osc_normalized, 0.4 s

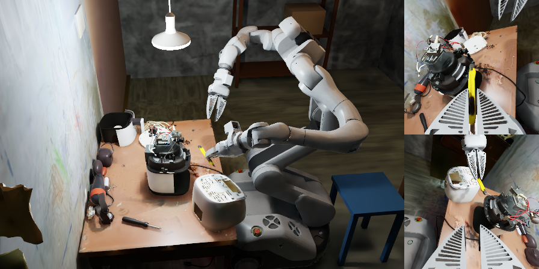R 352 6 251, 32 67 -67, 91 0 42, 30. L 402 272 225, 48 -57 -67, -88 -30 -37, 15. Camera 583 1626 1269, -9 -82 -56, -99 11 0

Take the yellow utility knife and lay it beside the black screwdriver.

[0.002, 0.003, 0.006, -0.001, -0.002, 0.001, 0.46, 0.183, 0.633, 0.048, -0.109, 0.092, 0.460, 1.00]
